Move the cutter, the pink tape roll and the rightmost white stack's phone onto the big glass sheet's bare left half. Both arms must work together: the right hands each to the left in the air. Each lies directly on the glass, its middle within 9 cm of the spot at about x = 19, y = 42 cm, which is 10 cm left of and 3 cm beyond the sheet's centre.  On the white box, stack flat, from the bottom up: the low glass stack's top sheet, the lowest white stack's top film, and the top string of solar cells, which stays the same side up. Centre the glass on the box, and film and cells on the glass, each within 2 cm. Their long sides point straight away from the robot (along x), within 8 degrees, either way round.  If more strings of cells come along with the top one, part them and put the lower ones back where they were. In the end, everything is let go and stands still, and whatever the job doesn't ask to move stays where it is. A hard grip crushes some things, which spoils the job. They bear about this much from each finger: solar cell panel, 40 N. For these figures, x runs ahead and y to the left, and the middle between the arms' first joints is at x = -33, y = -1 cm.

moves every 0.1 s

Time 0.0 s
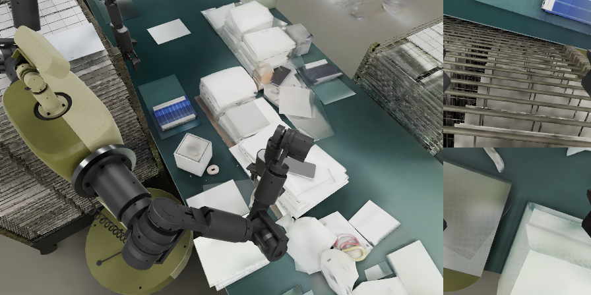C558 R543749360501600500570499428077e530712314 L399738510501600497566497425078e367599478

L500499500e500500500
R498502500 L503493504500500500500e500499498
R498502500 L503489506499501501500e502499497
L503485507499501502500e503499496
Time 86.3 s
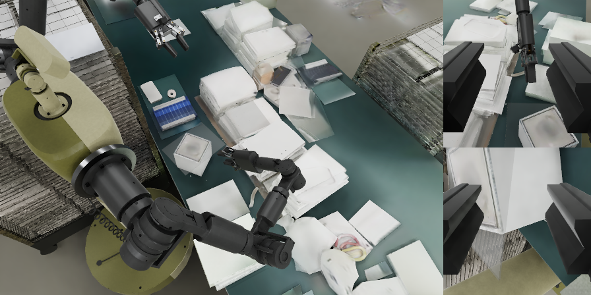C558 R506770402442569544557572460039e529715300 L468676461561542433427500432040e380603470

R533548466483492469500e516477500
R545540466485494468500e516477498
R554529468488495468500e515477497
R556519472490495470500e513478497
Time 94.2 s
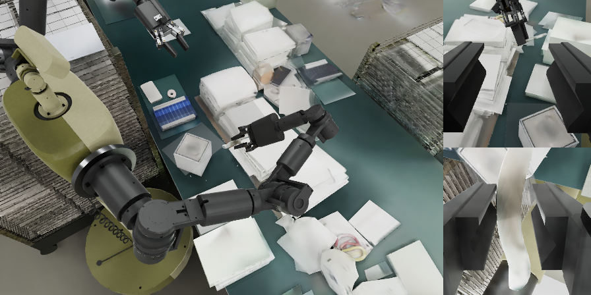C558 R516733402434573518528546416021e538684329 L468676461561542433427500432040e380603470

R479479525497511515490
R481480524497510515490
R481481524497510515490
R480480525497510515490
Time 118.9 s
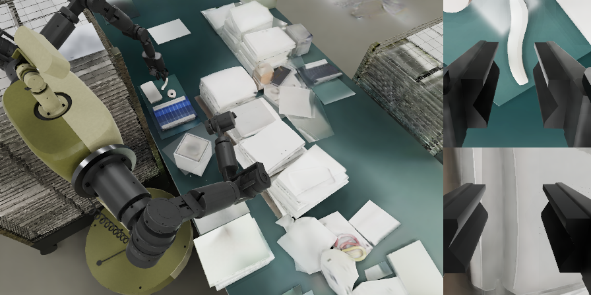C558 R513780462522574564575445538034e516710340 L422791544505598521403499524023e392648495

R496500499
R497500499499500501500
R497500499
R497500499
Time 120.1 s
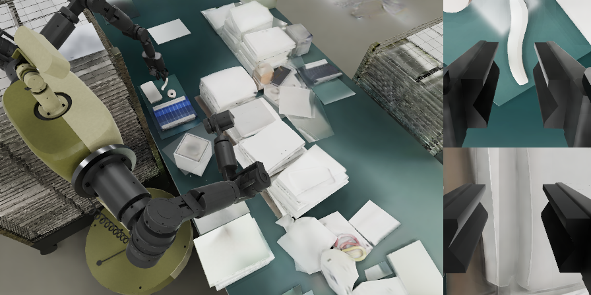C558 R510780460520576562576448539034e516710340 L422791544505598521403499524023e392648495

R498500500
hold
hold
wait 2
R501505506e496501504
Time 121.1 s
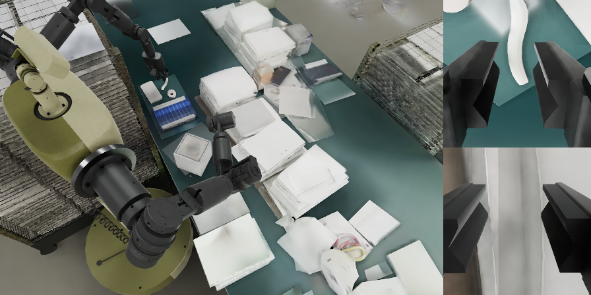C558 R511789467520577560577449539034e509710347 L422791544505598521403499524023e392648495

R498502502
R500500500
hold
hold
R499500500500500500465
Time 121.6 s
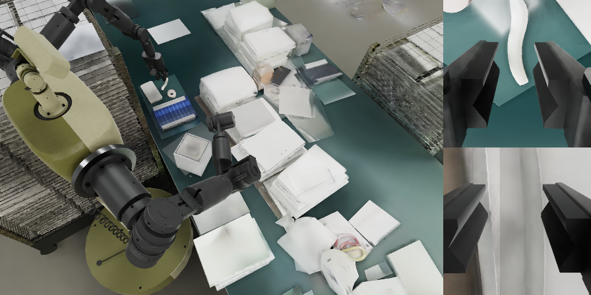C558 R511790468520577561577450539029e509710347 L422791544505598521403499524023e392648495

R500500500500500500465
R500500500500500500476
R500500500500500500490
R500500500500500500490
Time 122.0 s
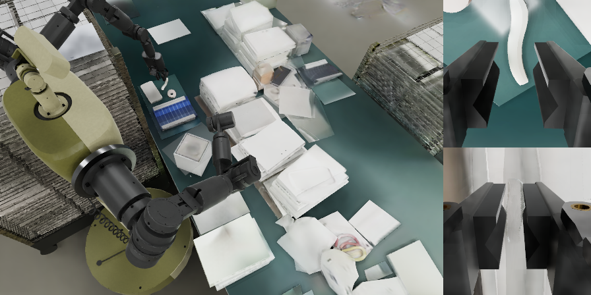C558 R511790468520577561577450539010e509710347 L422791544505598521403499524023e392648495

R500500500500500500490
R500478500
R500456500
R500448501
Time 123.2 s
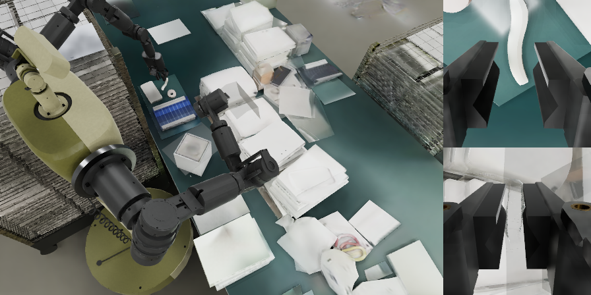C558 R507746464525567570565435539010e522697344 L422791544505598521403499524023e392648495

R499486496508493487490
R498486496509492487490
R498486496509493487490
R498487496508493487490
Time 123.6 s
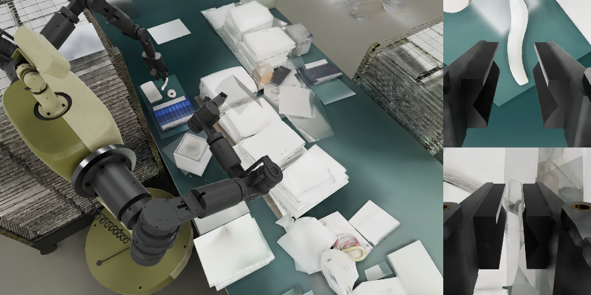C558 R506740463528552581546419536010e526699338 L422791544505598521403499524023e392648495

R498487497508493487490
R500492498505496492490
hold
hold
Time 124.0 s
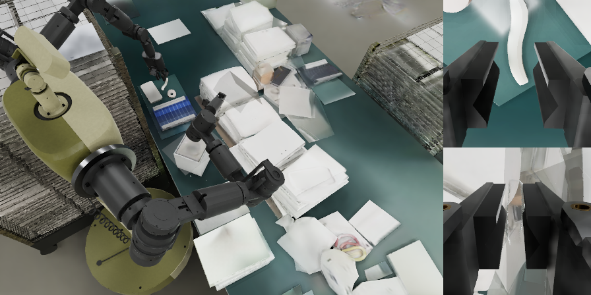C558 R506737462528544585537413533010e527700335 L422791544505598521403499524023e392648495

hold
hold
R494502497e501499500
R480507487500499500490e501494503
R468512476499498500490e503489506
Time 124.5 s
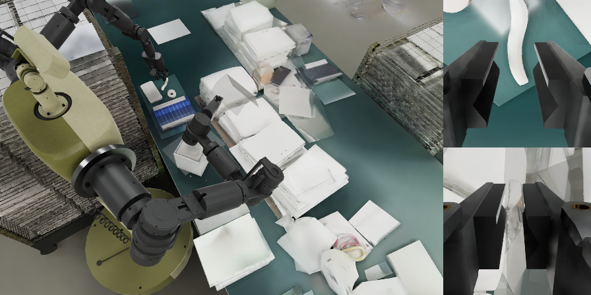C558 R500740458527545585538414533010e527699335 L422791544505598521403499524023e392648495

R463514469499497499490e503484508
R467513465500497499490e503483509
R477510468e503485507
R487506479501498499490e502490505
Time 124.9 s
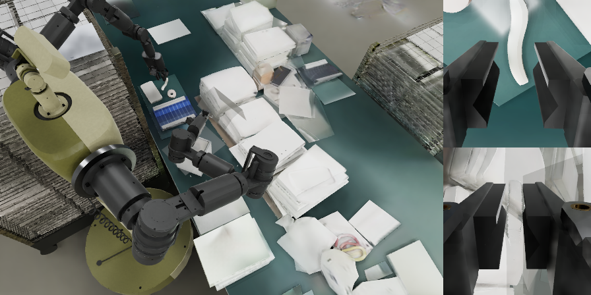C558 R488745445525545586537414534010e528693338 L422791544505598521403499524023e392648495

R495502492e501495502
hold
hold
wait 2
R496507495499500500490e497505501
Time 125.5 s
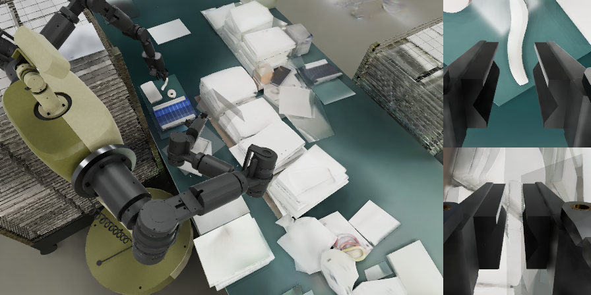C558 R488745443524544586536413534010e528694339 L422791544505598521403499524023e392648495

R486526483497501498490e489520502
R471543468496501497490e477537503
R455551456497499498490e468549500
R444545449e460554496
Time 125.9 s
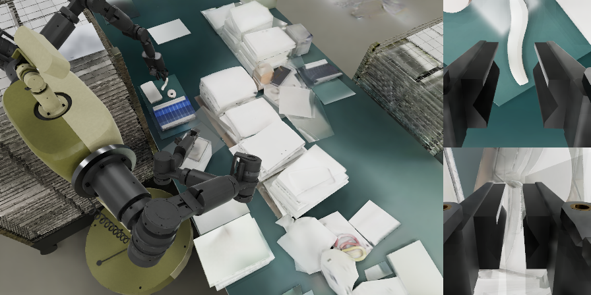C558 R477760432526546585533413537010e520705339 L422791544505598521403499524023e392648495

R439531448501499501490e454553494
R441516453502500502490e454545492
R453505463503500503490e461533492
R470500477503500503490e476519494
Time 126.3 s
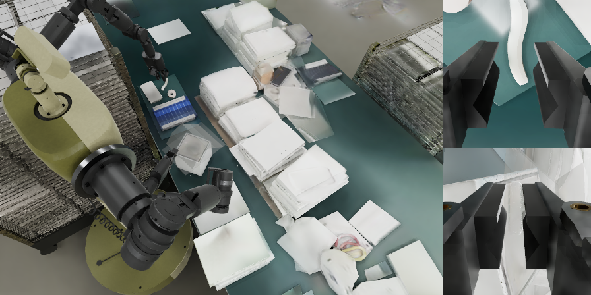C558 R453769411524545586535413535010e502725336 L422791544505598521403499524023e392648495

R488500491e490507497
R497500499
hold
hold
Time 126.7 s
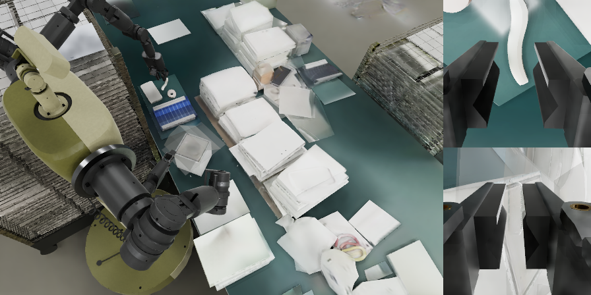C558 R451769410524544586536413534010e500726336 L422791544505598521403499524023e392648495

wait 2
R499500499
R498500498
R498500498
R499500498
R499500498
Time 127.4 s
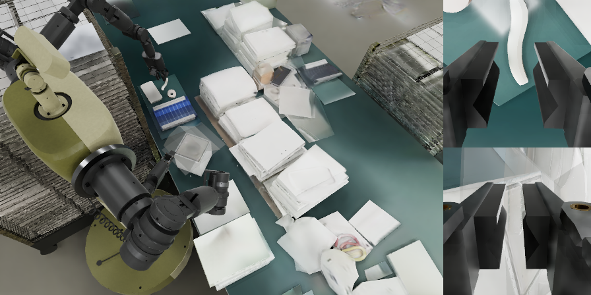C558 R451769409525544586536413534010e499726335 L422791544505598521403499524023e392648495

R498500498
R498501498
R498501499
R498500499
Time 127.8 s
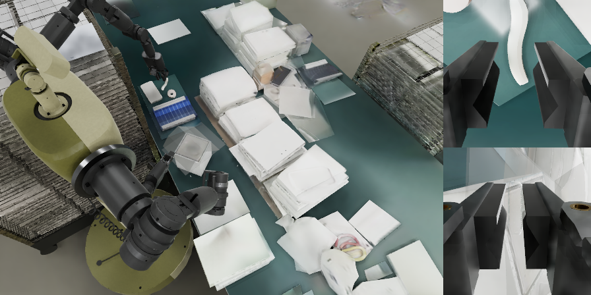C558 R450769408524544586536413534010e499727335 L422791544505598521403499524023e392648495

R498500498
R498500498e499504494
R498500498e499504493
R499500499500500500517
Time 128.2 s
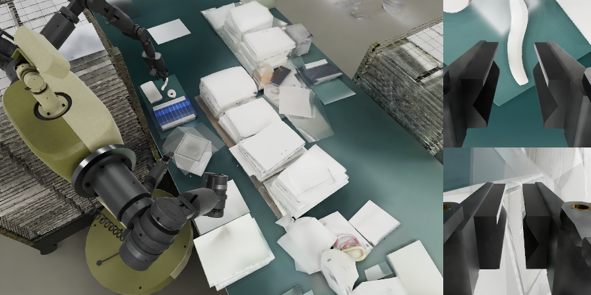C558 R449769408525544586536413534010e498728334 L422791544505598521403499524023e392648495

R499500500500500500517
R500500500500500500516
R500500500500500500507
hold
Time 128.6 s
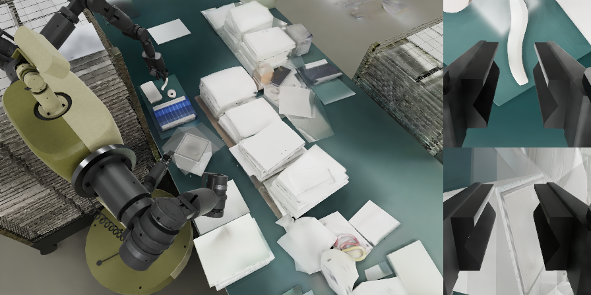C558 R449769408525544586536413534024e498728334 L422791544505598521403499524023e392648495

hold
hold
hold
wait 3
R498500498
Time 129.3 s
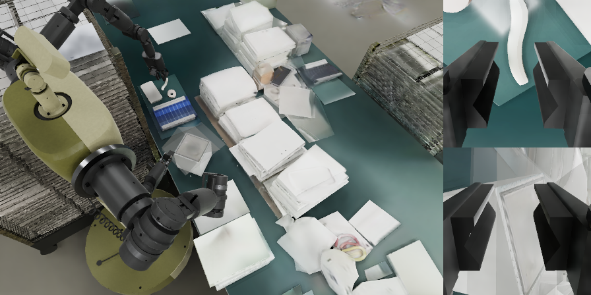C558 R449769408525544586536413534024e498728334 L422791544505598521403499524023e392648495

R497500496
R497500496
R497500497
R497500497
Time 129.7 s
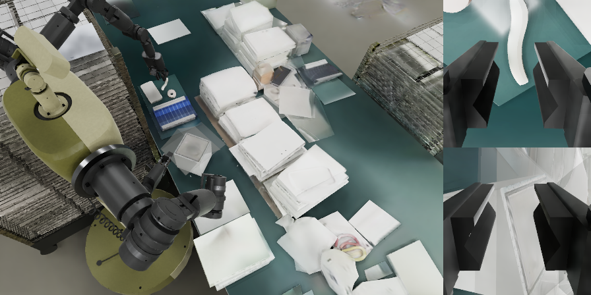C558 R448769406525544586536413534024e497729333 L422791544505598521403499524023e392648495

R497500497
R498500497
R498500498
R498500498
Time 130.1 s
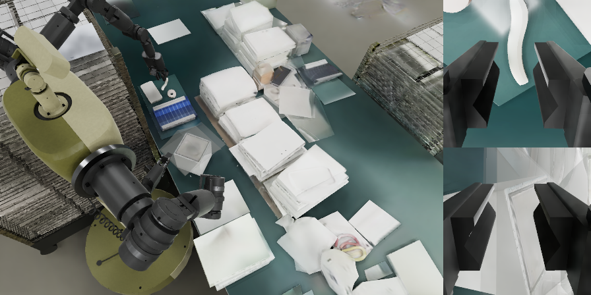C558 R447769405525544586536413534024e495730333 L422791544505598521403499524023e392648495

R498500498e499504493
R499500498e499504493
R499501498
R498500499
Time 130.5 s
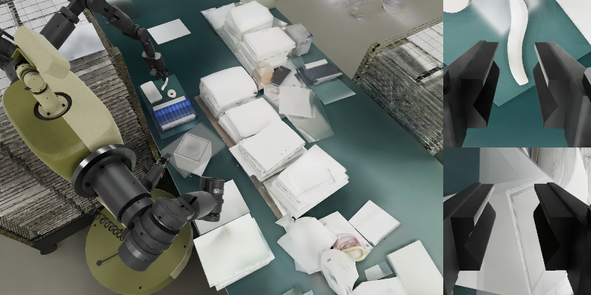C558 R446769404525544586536413534024e495731331 L422791544505598521403499524023e392648495

R498500498
R498500498
R499500498
R499500498
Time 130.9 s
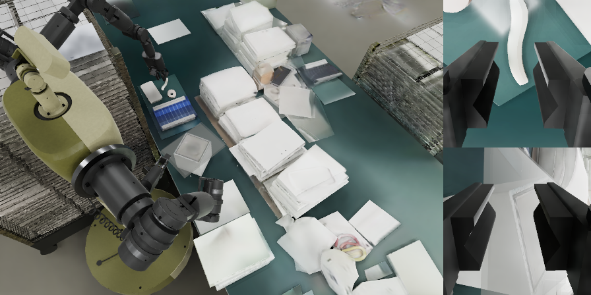C558 R446769403525544586536413534024e494732331 L422791544505598521403499524023e392648495

R498500498
hold
Re500502495
Re501502495
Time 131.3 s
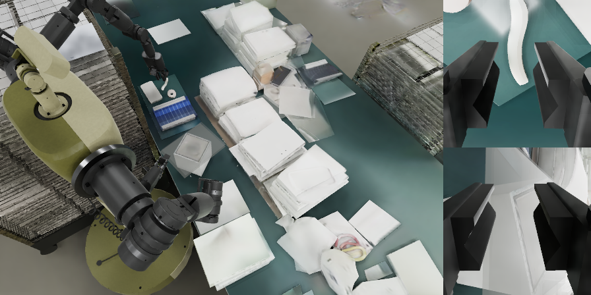C558 R445769403525544586536413534024e494732330 L422791544505598521403499524023e392648495

hold
hold
hold
R501497506501497497500e504497503
R503490522503491489500e514488511
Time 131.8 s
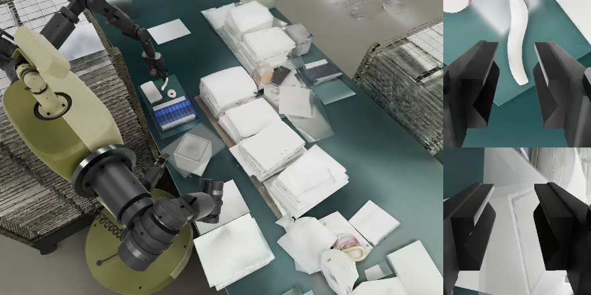C558 R445768405523542588530411535024e496730331 L422791544505598521403499524023e392648495

R506480541506483479500e525476521
R507472553509477471500e534464528
R508466557510475464500e537454531
R509465554510476460500e534448530
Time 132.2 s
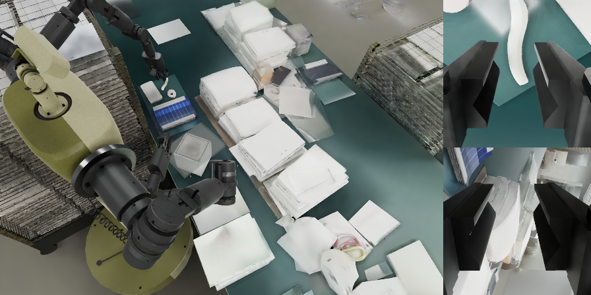C558 R447756427507523597476406524024e508715342 L422791544505598521403499524023e392648495

R509467549510477460500e531444527
R509473540508481464500e525448520
R508478530506485471500e518456514
R505487516503492483500e510474507
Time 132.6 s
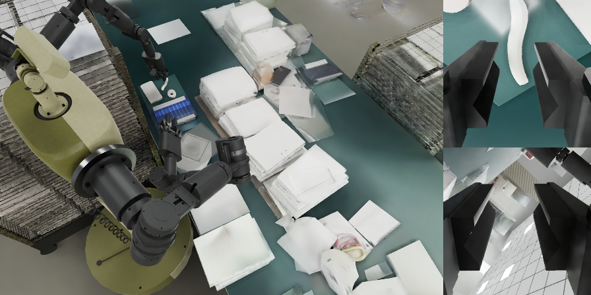C558 R450745442490513599431428503024e517696350 L422791544505598521403499524023e392648495

R503495507501497493500e504490503
hold
hold
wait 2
R503501503500501500500e500501499
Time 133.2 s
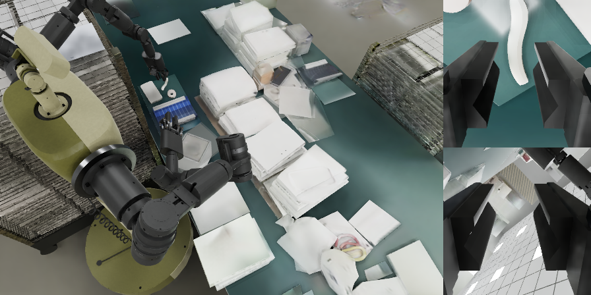C558 R450745443489513598428430501024e518694351 L422791544505598521403499524023e392648495

R513507513498505501500e499503499
R527514525495509502500e498505498
R539520534493513504500e498507497
R552526539491517507500e497509497
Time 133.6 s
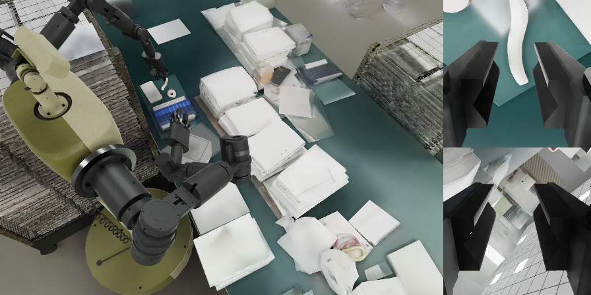C558 R464751455503521598433428518024e518696350 L422791544505598521403499524023e392648495

R561531539489520511500e496510497
R568533536489522516500e496510497
R570535531489523521500e495510497
R569535524490524525500e495510497
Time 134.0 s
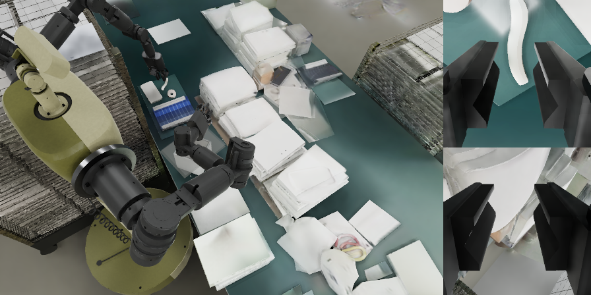C558 R489764469524538589458421545024e516700349 L422791544505598521403499524023e392648495

R566534518493525529500e495510497
R561531513496524532500e495509498
R556525509499523532500e497507498
R549520506502523531500e496506499
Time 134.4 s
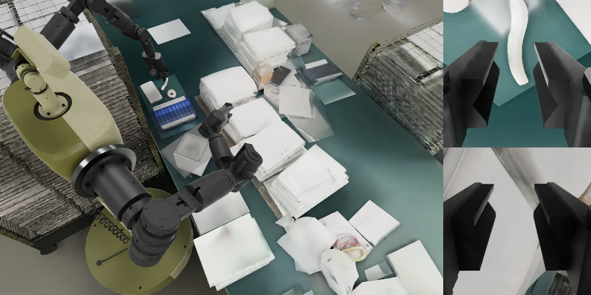C558 R519778476531559575522419555024e514704348 L422791544505598521403499524023e392648495

R545516504505522529500e496506499
R539512502506519525500e497505499
R534509501506517521500e497504499
R526506500504513514500e498503500
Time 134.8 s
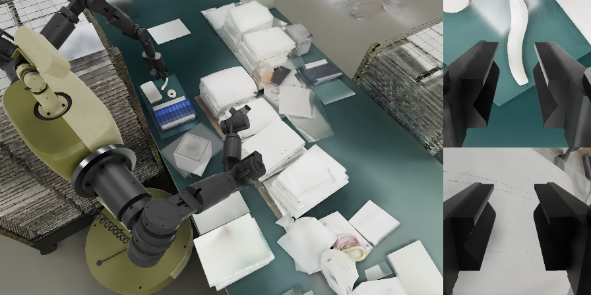C558 R535782477529564571561430538024e513706347 L422791544505598521403499524023e392648495

R515503499503507508500e499501500
R506501499501502503500e501501499
hold
hold
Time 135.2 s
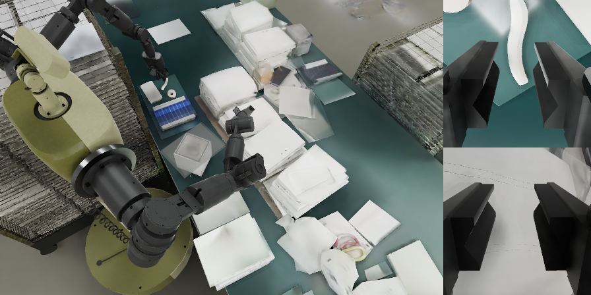C558 R538783477529564571565433534024e513706347 L422791544505598521403499524023e392648495

hold
hold
R500501500
R500502500
R500502500
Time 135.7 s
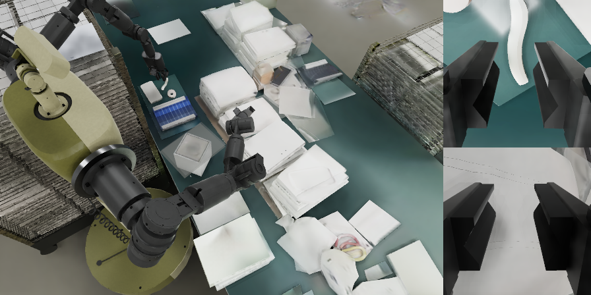C558 R538784476529564571566433534024e513706347 L422791544505598521403499524023e392648495

R500502500
R500502500
R499502500
R499502501
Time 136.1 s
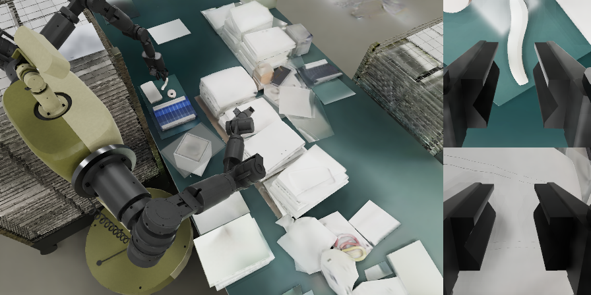C558 R538784476529564571566433534024e512706347 L422791544505598521403499524023e392648495

R500502501
R500502500
R500502500
R500502500
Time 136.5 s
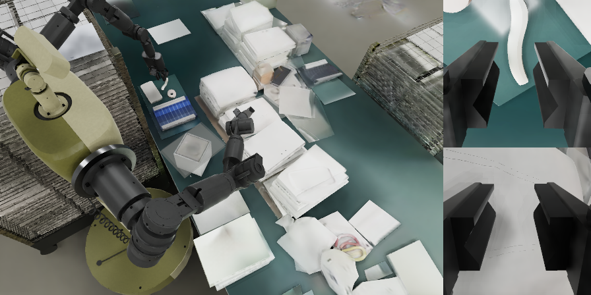C558 R538785477529564571566433534024e512707348 L422791544505598521403499524023e392648495

R500500500
R500500500
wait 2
R499502500
R498503499
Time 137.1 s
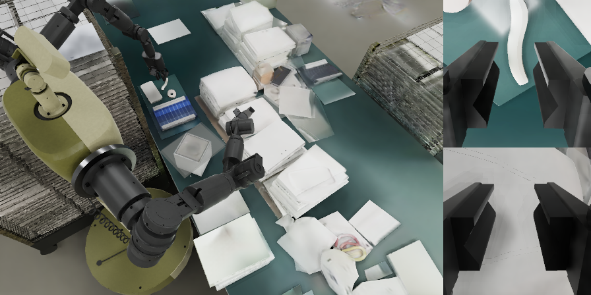C558 R538785477529564571565432534024e512707348 L422791544505598521403499524023e392648495

R495502497
R493501496
R494502496
R495502496
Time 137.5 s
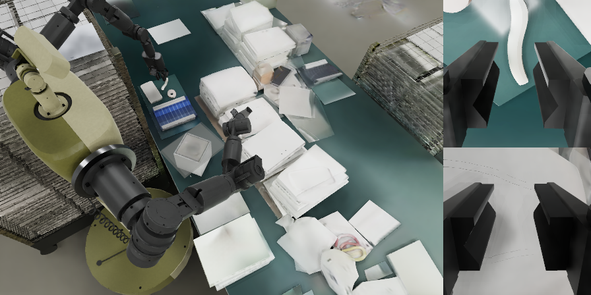C558 R535785476529564572565432534024e512708346 L422791544505598521403499524023e392648495

R494501496
R495501497
R496501497
R496501497
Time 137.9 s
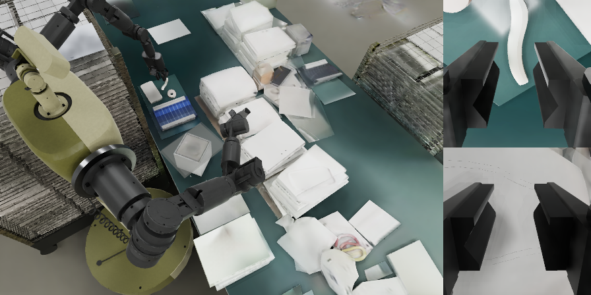C558 R532785475529564572565432534024e512709345 L422791544505598521403499524023e392648495

R496501497
R497501498
R497502498
R497502498
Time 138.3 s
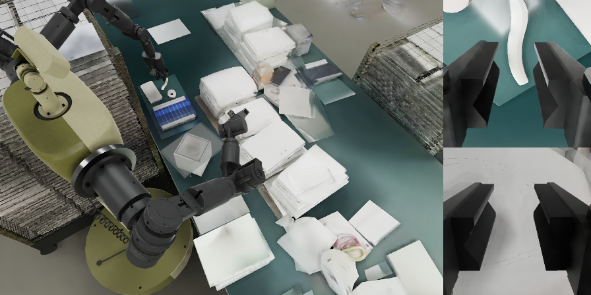C558 R531785474529564572565432534024e512710344 L422791544505598521403499524023e392648495

R498501498
R498501498
R498501498
R498501498
